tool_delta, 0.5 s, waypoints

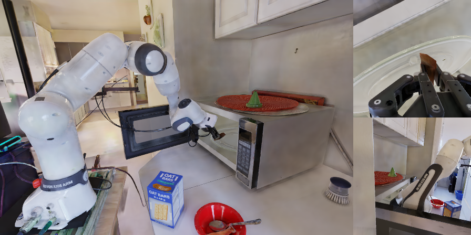R 240 388 917, 61 69 38, -14 -38 91, 17. Camera 491, -1 27 96, 100 4 0

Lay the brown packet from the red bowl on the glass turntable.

R500501498500500500527
